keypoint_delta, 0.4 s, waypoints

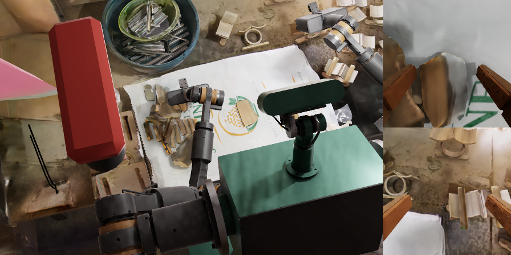R 406 1361 921, -22 78 58, 94 0 34, 72. L -29 1495 687, -14 90 41, 97 3 25, 60. Camera 1524, 0 94 35, 100 0 0

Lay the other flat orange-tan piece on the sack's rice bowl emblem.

R500500500505501501496500499 L502501501496499499505500501
